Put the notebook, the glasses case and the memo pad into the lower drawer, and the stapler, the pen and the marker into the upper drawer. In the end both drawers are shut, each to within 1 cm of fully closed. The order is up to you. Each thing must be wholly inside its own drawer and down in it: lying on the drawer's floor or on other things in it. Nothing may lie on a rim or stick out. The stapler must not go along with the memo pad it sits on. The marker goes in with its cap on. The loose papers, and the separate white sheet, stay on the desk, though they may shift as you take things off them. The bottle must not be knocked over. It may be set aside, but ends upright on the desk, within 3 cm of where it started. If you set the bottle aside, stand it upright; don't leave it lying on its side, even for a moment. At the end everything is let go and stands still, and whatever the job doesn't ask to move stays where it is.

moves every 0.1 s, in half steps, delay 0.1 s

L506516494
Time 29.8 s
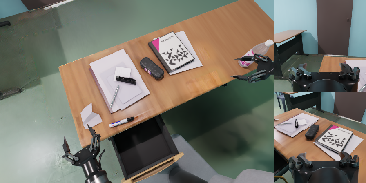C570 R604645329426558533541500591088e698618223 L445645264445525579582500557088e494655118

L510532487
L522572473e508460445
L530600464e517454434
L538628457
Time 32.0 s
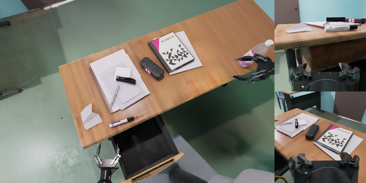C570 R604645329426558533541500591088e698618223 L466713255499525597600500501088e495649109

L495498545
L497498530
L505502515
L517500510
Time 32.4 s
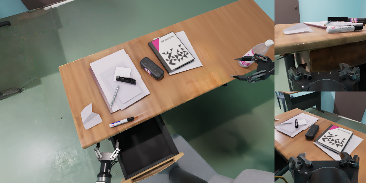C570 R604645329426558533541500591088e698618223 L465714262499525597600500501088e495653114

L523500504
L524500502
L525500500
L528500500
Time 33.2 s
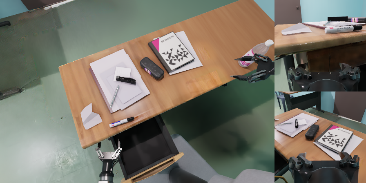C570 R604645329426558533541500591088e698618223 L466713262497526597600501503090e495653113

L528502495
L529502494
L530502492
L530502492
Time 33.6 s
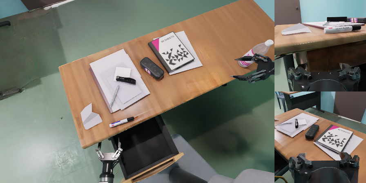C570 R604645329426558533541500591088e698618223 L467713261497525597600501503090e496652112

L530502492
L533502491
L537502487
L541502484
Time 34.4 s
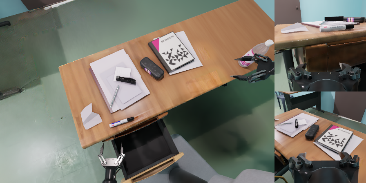C570 R604645329426558533541500591088e698618223 L471713254496526597600501503091e497648107

L555504448499506497500
L559504441499506497500
L567502423499506497500
L573502408499506497500
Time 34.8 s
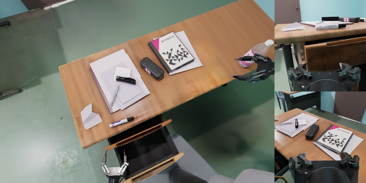C570 R604645329426558533541500591088e698618223 L476713243496525597600501504091e497640100

L574504402500506496500
L574504402500506496500
L566504420498506496500
L559504437498506496500e517464475
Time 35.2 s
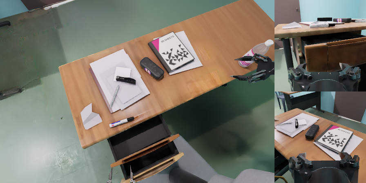C570 R604645329426558533541500591088e698618223 L485713224497525597600501503090e498627092

L533500459e525484480
L511502469
L489500487
L471500495
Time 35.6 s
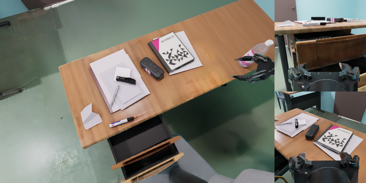C570 R604645329426558533541500591088e698618223 L492714217500525597600499501089e501623089

L456498496e509506496
L454498492e515508495
L468500491
L487502495
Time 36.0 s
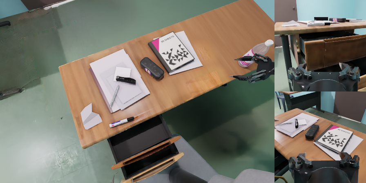C570 R604645329426558533541500591088e698618223 L485714215500525597600499500089e501623089

hold
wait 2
L499484486499502502500
L499470474
L495434488488520509493e437392510
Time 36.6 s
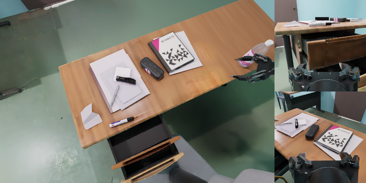C570 R604645329426558533541500591088e698618223 L484712213500526597600500500089e499619089

L495406504478536515493e426356520
L490392550477546519487
L497406574472550521491e468450519
L487408599473554524487
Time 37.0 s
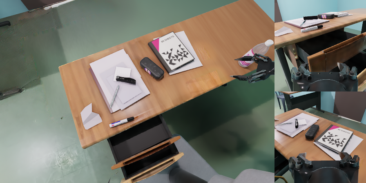C570 R604645329426558533541500591088e698618223 L483698215519542589597506476078e488600092

L482416607477550524491
L486440600477548524487
L485446602477550524491
L483456603474550525487
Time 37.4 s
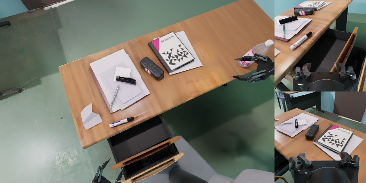C570 R604645329426558533541500591088e698618223 L481685234540562567580511441063e472591110

L479460605474548525491
L480468611474546522487e444410715
L481474618473546524491e472418730
L483496619475544523494
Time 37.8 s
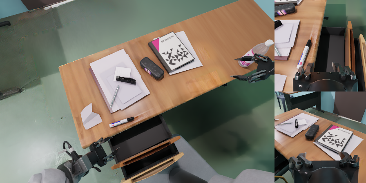C570 R604645329426558533541500591088e698618223 L479678255549579536552507415048e457577148

L487510624479538520500
L494530584489520512500
L501534551497506505500
L498528512
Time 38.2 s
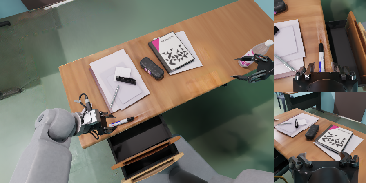C570 R604645329426558533541500591088e698618223 L478680275545588516532501405045e458572183

L501510505
hold
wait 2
L511518504
L522536506
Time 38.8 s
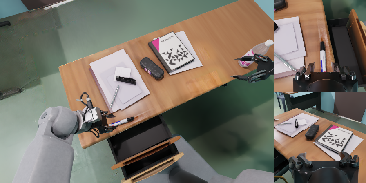C570 R604645329426558533541500591088e698618223 L478683276545588516532501405045e458574186

L530546501
L528546500
L519536499
L514528499
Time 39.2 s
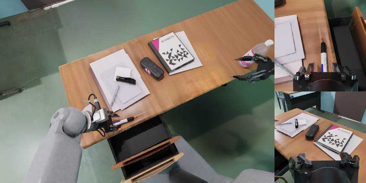C570 R604645329426558533541500591088e698618223 L483690278545588516532501405045e458577189

L505516499500500500460
L504508498500500500460
L502502497500500500468
L502502497500500500485
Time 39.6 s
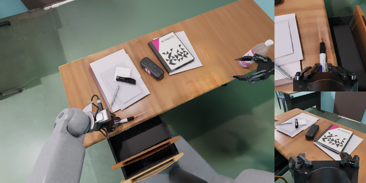C570 R604645329426558533541500591088e698618223 L484693278545588516532501405016e458579190

L499500497498500499485
L499500497498500499485
hold
hold
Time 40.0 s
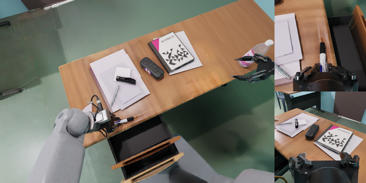C570 R604645329426558533541500591088e698618223 L484693277545588516532500405016e458578189

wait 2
L511488488500496500490
L519476474500494500490
L548482440500480500490
L571496416500466500490
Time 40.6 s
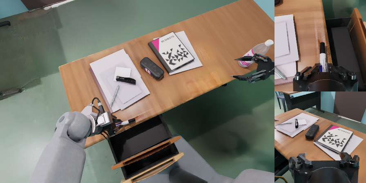C570 R604645329426558533541500591088e698618223 L486691274543588519538501407016e457577184

L599532407499460497490
L607558421499456497490
L595588460498458496490
L577606498498460496490
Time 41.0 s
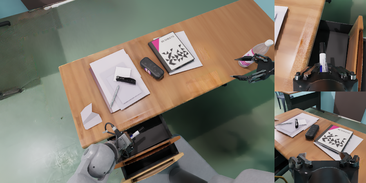C570 R604645329426558533541500591088e698618223 L502700261534588532566502425016e454578169

L547592522499470497490e497564558
L528572528499480497490e502548557
L502548524500488500490
L499532513
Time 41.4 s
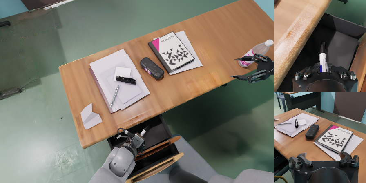C570 R604645329426558533541500591088e698618223 L510717264528588538580501440016e453590177

L499522513500496500490
L499520513
L500510507500500500517
L500502504500500500517
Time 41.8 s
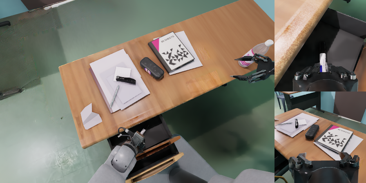C570 R604645329426558533541500591088e698618223 L510722266527588538581500442017e454594180

L500498504500500500514
L500498504
hold
hold
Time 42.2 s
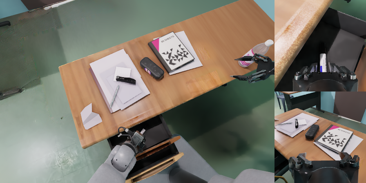C570 R604645329426558533541500591088e698618223 L510722266527588538581500442032e454594180

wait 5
L498480499
L499462497
L498420499503494499500
L496390495503490499500
L486370501504486500500e505408450
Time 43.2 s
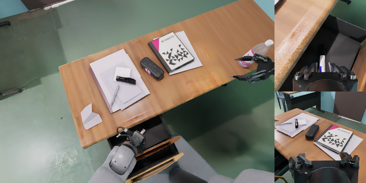C570 R604645329426558533541500591088e698618223 L509712265526589538583499444032e454588176

L476366502502484501500e513396452
L446386527501486503500
L425406554503484502500
L410440585503480502500e521444532
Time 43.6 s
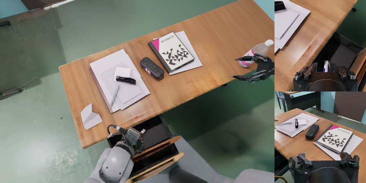C570 R604645329426558533541500591088e698618223 L502688268523588541589499454032e456572169

L407462601503480502500e524448567
L403486606500482504500
L405498609500482504500
L417508609501484503500
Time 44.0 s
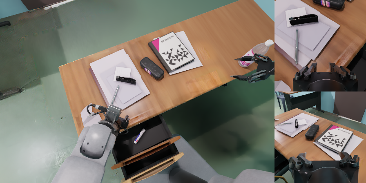C570 R604645329426558533541500591088e698618223 L485681288516588544594500466032e460565180

L426512605502488501500e531504596
L445514577500492500500e532496581
L453514549
L475510523
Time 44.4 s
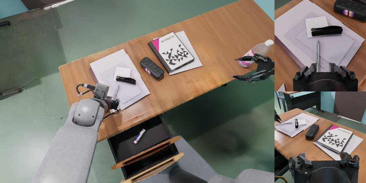C570 R604645329426558533541500591088e698618223 L473683307513588546596500472032e464567196

L490506506
L497504498
L497504498
L498504499
L499502497
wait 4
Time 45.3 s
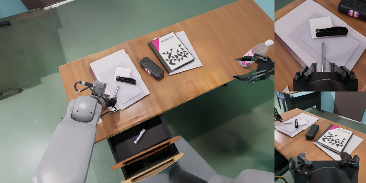C570 R604645329426558533541500591088e698618223 L472684308513588546596500473032e465568198

L501506503
L501510505500502500500
L503512506
L503512506500504500500e511496518
L505512507e511494520
L501510505
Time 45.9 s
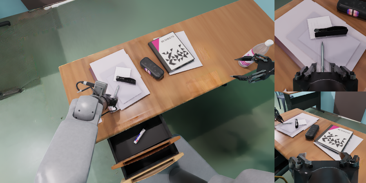C570 R604645329426558533541500591088e698618223 L473686309514588545596500471032e466569200

L500508507
L502510508
L503512506
L501512505
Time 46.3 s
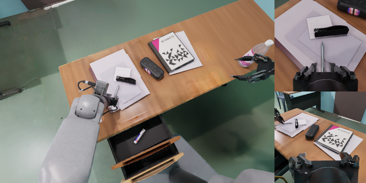C570 R604645329426558533541500591088e698618223 L473688310514588545595501470032e467569203

L501512503
L500512500
L500510500
L500510500
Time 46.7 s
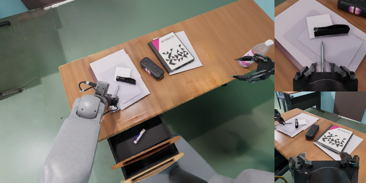C570 R604645329426558533541500591088e698618223 L473690311514588545596500470032e467571203

L500512500
L500500500
L500500500
hold
